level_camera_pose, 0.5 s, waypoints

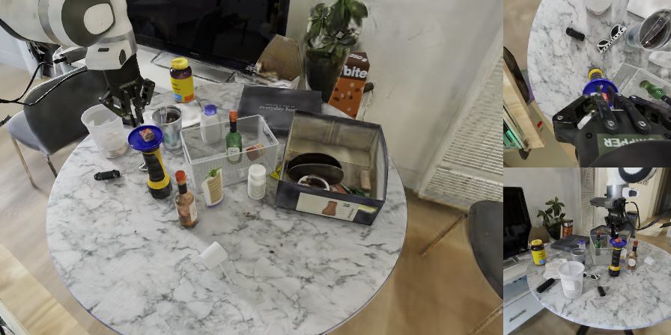R -274 498 666, 2 100 -4, 70 1 71, 18. Camera 742, 1 70 71, 100 -2 0
R431625417502600496570501571018

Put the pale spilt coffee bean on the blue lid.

R432602416503600497571500571070
